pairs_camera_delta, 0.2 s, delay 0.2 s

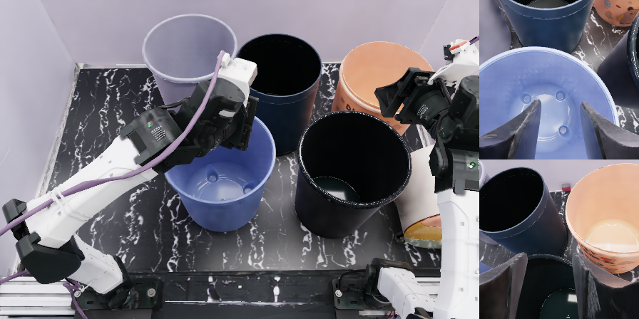R 300 -135 735, -20 -71 67, 96 0 29, 46. L -1 -71 750, 40 -38 83, 90 35 -27, 41. Camera 958, 0 -51 -86

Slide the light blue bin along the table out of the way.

R: position x=+31 y=+43 z=+32 rotation rx=-6.8 ry=+4.8 rz=-6.7 grip=-1 | L: position x=+36 y=+36 z=+2 rotation rx=-1.3 ry=-4.8 rz=+3.2 grip=-1
